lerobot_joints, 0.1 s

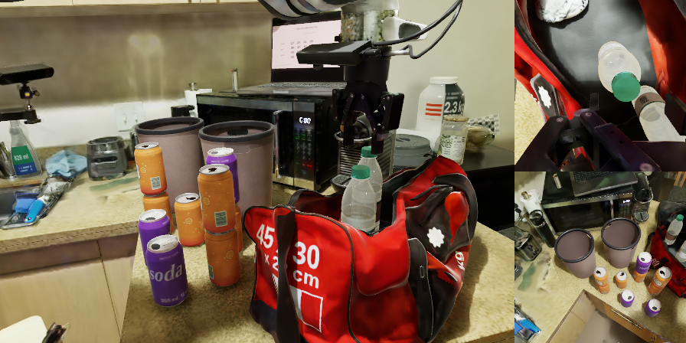R joints -10 18 -7 -88 2 106 -2, 630 -178 266, 0 0 -100, 26 97 0, 66. Camera 95 -487 438, 63 70 -33, 73 -68 -5
{"j1.pos": -9.8, "j2.pos": 17.6, "j3.pos": -7.2, "j4.pos": -88.1, "j5.pos": 2.3, "j6.pos": 106.0, "j7.pos": -1.6, "grip.pos": 74}

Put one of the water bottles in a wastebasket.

{"j1.pos": -9.6, "j2.pos": 18.0, "j3.pos": -7.2, "j4.pos": -91.7, "j5.pos": 2.4, "j6.pos": 110.2, "j7.pos": -1.7, "grip.pos": 74}
